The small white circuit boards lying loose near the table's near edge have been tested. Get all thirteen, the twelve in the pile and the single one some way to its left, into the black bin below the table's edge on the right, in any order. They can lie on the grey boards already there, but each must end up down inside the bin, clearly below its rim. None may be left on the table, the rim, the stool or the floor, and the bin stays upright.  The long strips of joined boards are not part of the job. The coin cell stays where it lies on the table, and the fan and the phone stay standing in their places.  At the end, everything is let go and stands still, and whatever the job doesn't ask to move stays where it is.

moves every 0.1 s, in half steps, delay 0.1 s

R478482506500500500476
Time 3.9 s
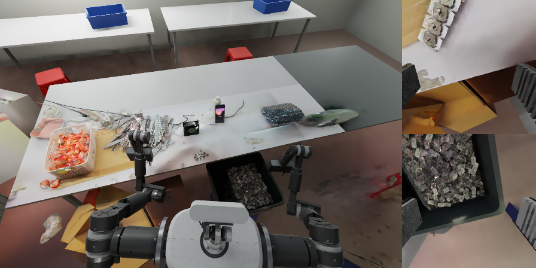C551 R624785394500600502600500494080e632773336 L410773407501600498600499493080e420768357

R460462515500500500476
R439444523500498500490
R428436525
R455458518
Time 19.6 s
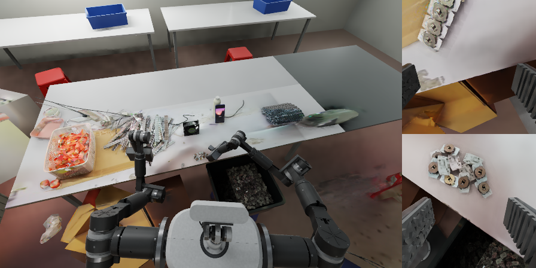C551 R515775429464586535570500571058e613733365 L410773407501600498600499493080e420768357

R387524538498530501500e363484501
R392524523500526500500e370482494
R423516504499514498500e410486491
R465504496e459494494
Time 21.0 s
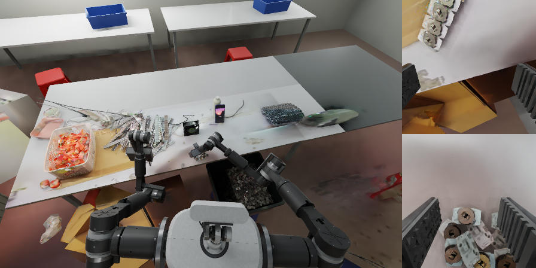C551 R493785439475587543587500550043e585730363 L410773407501600498600499493080e420768357

R494518501500502500492
R497520499
R502518499
R502514499
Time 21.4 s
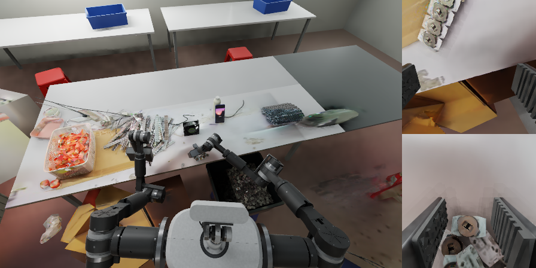C551 R492789439475587544587501549037e583731362 L410773407501600498600499493080e420768357

R500508500500500500495
R499502498500500500495
R500500500500500500490
R500500500500500500490
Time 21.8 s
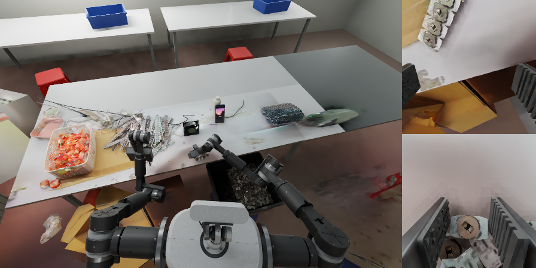C551 R492790439475586544587501549029e583732362 L410773407501600498600499493080e420768357

R500500500500500500490
R500500500500500500495
R500500500500500500495
R500492500500500500495
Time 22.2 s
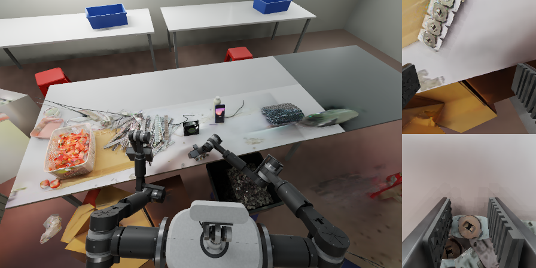C551 R492790439475586544587501549029e583731362 L410773407501600498600499493080e420768357

R500480500500500500505
R513470499
R527462498
R549454496
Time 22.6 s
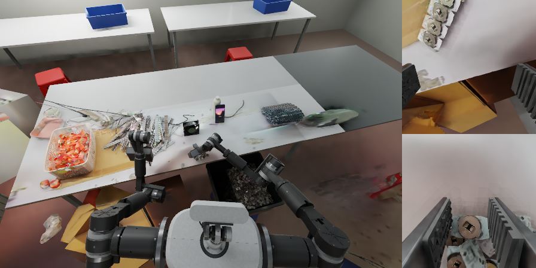C551 R494784438475587543587501549029e587730363 L410773407501600498600499493080e420768357

R566450497
R546470503e549486515
R515492505e518488506
R504498502
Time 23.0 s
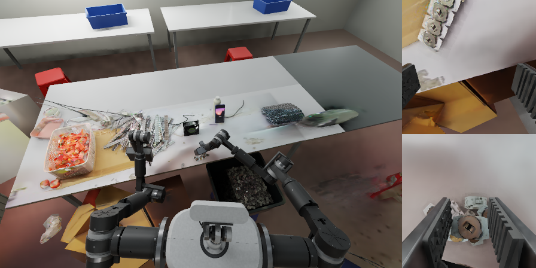C551 R503778438475587543587501549029e596729365 L410773407501600498600499493080e420768357

hold
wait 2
R520504495497502499500e517504501
R575512480491502496500e565512503
R641522459483502491500e619518500
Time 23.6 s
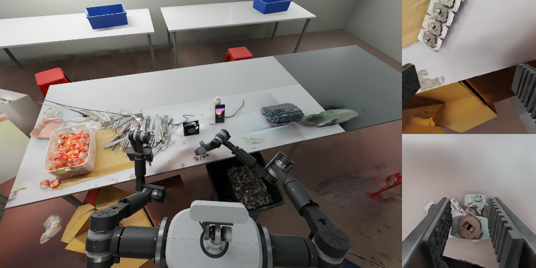C551 R508778435476588541587502549029e603730365 L410773407501600498600499493080e420768357

R683526436479502489500e654520491
R691528422480500486500e660516478
R671524420482500485500e638508473
R616516441487500489500e591504477
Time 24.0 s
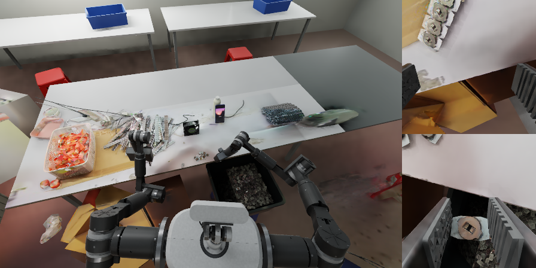C551 R544783419484595526587501549029e627732363 L410773407501600498600499493080e420768357

R551508481495500496500e538500489
R513502499
hold
hold
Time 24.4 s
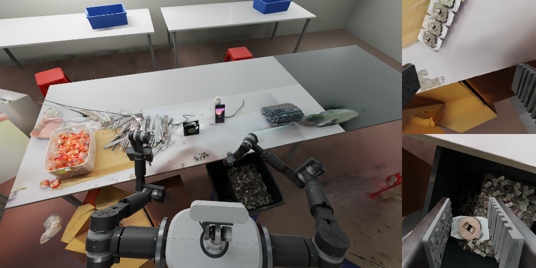C551 R551784416486596524587501549029e638735359 L410773407501600498600499493080e420768357

hold
R511530498500502500500e506516491
R539610491500508500500e532556464
R573700465497512499500e557598428
R601758427492512498500e575618396
R611764390491510496500e577610381
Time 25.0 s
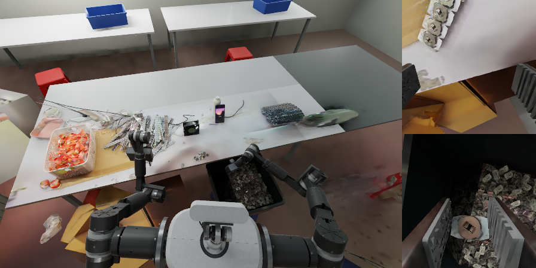C551 R562819411486596525590501543029e645748349 L410773407501600498600499493080e420768357

R599720377492504495500e567584387
R569644402492502495500e545552419
R532560453e519520465
R507512489
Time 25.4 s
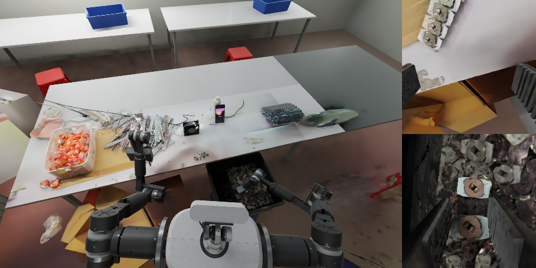C551 R577851393490597521591500541029e655761332 L410773407501600498600499493080e420768357

hold
hold
hold
R500500500500500500514
R500500500500500500512
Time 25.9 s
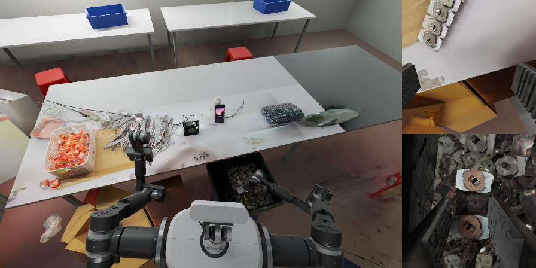C551 R577851393490597521591500541037e656762332 L410773407501600498600499493080e420768357

hold
hold
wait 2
R496474500
R490448503501498502500
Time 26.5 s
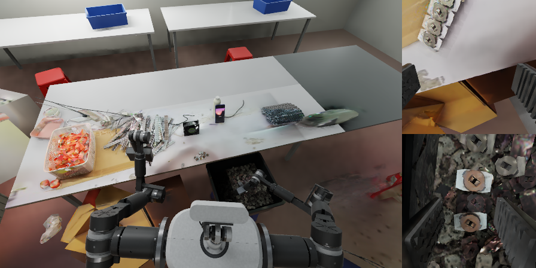C551 R577849392490597521591500541042e656761333 L410773407501600498600499493080e420768357

R466428514507490503500
R447420520508486505500
R432416523509484506500
R429414526511484507500
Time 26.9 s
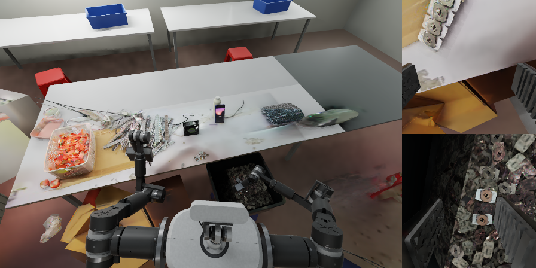C551 R567833395485596524587501548042e654757338 L410773407501600498600499493080e420768357

R427414526510484508500
R424412525510484508500
R424410525511482507500
R427412523510482505500
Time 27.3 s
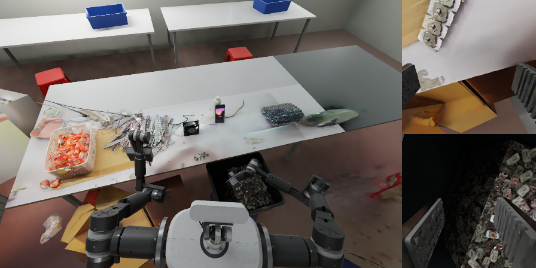C551 R552815400477593529581502559042e648752345 L410773407501600498600499493080e420768357

R427414526509484506500
R424412529510484508500
R427418537509486506500
R426422545508486505500
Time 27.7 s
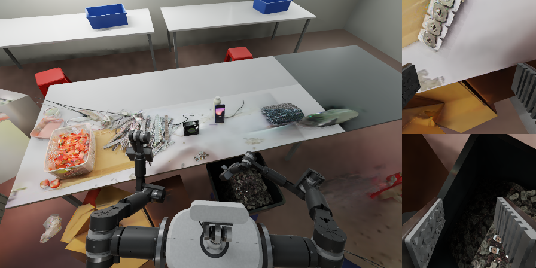C551 R537798406469590531573501568042e639746353 L410773407501600498600499493080e420768357

R427426553508488505500
R427430561506492506500
R431436563505494504500
R432438562504492502500
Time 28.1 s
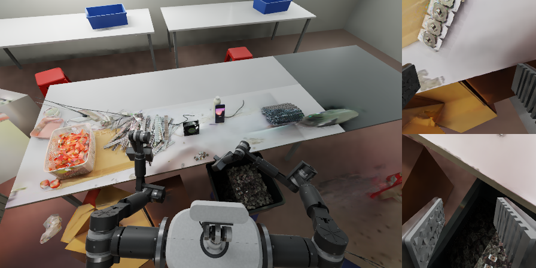C551 R523784418465588532568500573042e626739360 L410773407501600498600499493080e420768357

R442446554504494502500
R454458540502496503500
R475478520
R491492505
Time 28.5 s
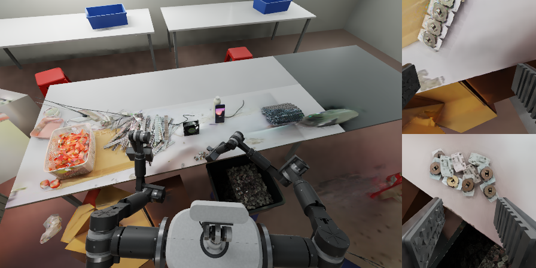C551 R514776427462586532565501576042e616734364 L410773407501600498600499493080e420768357

hold
hold
R494508506502500499495
R487518510502500499495
R485522509500500500490
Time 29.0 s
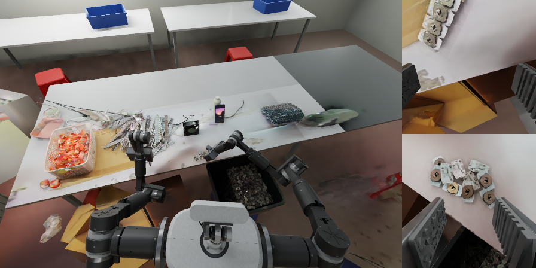C551 R512777428462586533565500576038e614734365 L410773407501600498600499493080e420768357

R485522509498500501490
R485524509500500500494
R485522509
R485522509
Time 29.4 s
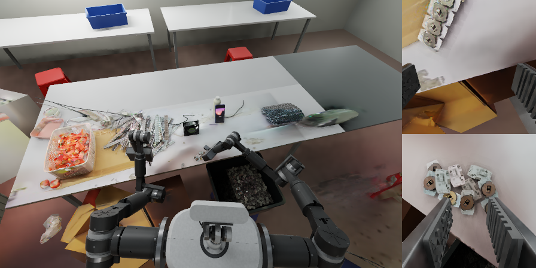C551 R509781431462586533565500576028e611735364 L410773407501600498600499493080e420768357

R485522509
R490514503
R496516500
R496524505
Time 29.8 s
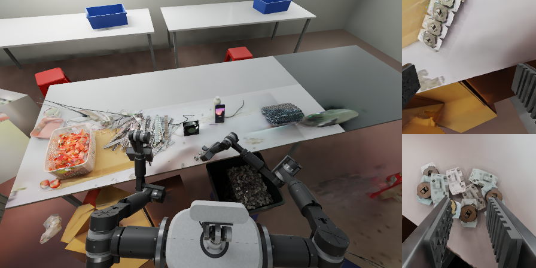C551 R507785432462586533565500576028e608736364 L410773407501600498600499493080e420768357

R497524502
R497518499
R498516501
R500510500499500498495
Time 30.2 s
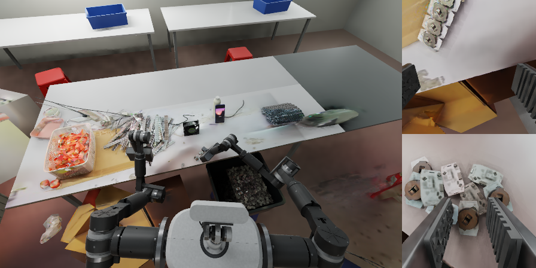C551 R507789433462586533565500576028e607737363 L410773407501600498600499493080e420768357

R499502498499500498495
R500500500500500500490
R500502500500500500490
R500502500500500500491
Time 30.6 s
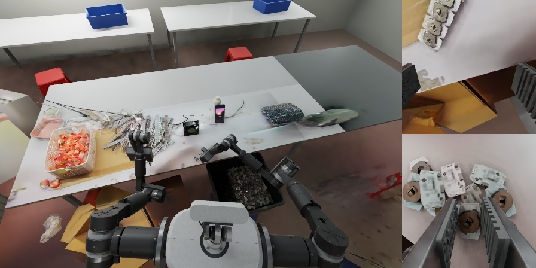C551 R506789433462586533565500576017e606738363 L410773407501600498600499493080e420768357

R500500500500498500492
R500500500500500500492
R500500500500500500495
R499500498500498500495
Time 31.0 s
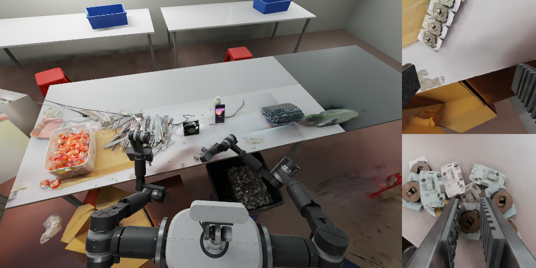C551 R506789433462586533565500576016e606737363 L410773407501600498600499493080e420768357

R500490500500500500505
R500480500
R513470502
R524462502
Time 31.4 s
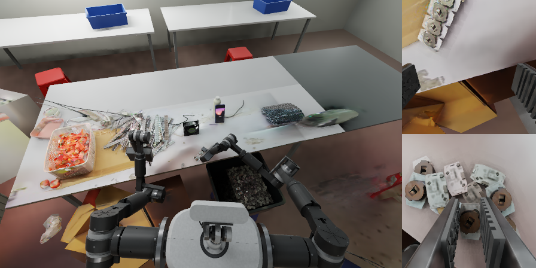C551 R507786432462587532565500576016e608736364 L410773407501600498600499493080e420768357

R545454505
R562448507
R542468507
R513490506
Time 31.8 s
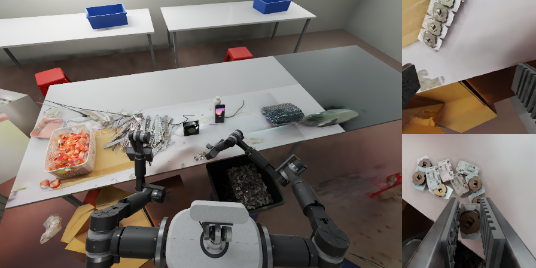C551 R517778433462586533565500576016e615733365 L410773407501600498600499493080e420768357

hold
hold
R527504491496500498500e522502498
R594514466492500491500e575502489
R667526436485502483500e631500477
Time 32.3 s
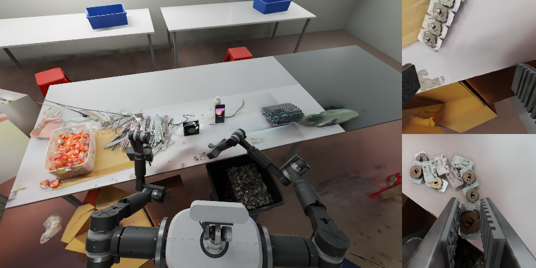C551 R524778430464588530565500576016e624733363 L410773407501600498600499493080e420768357

R704532409481502476500e657496461
R697530404481502476500e645490454
R636518431488500484500e599490463
R556506473496500493500e541496482
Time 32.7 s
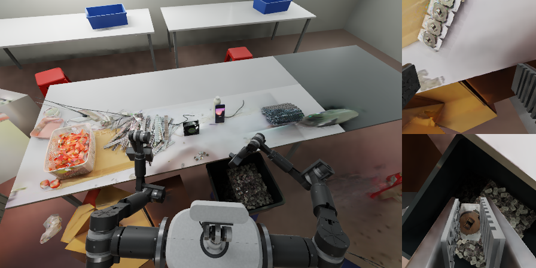C551 R561784412478596518565500576016e646732358 L410773407501600498600499493080e420768357

R514502496
hold
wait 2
R505530504500506500500e502516492
R523604512498524501500e508550471
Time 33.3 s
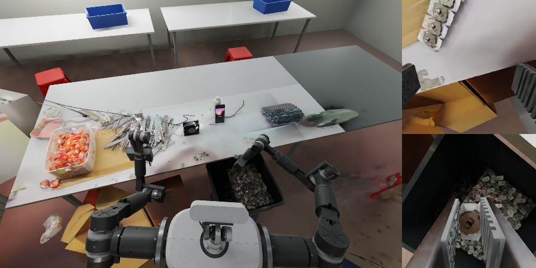C551 R562786412479596519567500575016e651735354 L410773407501600498600499493080e420768357

R547690504495540503500e515588447
R569750479493546500500e519610423
R583762448492544495500e515608413
R576726428494534494500e514588419
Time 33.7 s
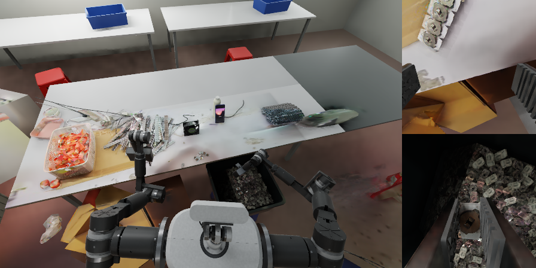C551 R574831411485596523587501549016e653750343 L410773407501600498600499493080e420768357

R549648435495520496500e508556444
R522564463495506496500e503524475
R505514490
hold
